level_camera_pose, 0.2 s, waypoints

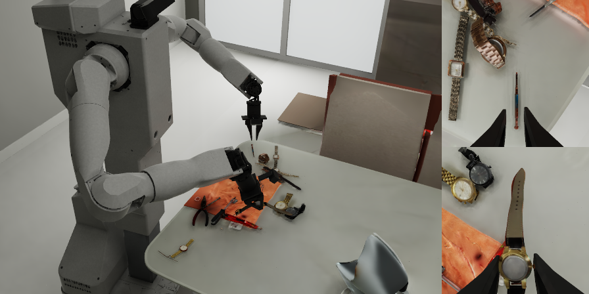R 128 1163 1356, 42 91 7, 11 2 -99, 35. L 140 1219 1852, 2 94 -33, -100 1 -4, 19. Camera 1292, 0 56 83, 100 0 0
R532791589542591507511502401035 L535805713502594467400501496019

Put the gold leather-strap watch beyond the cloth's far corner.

R539791572542591504510500400000 L535805713501594466400500497020
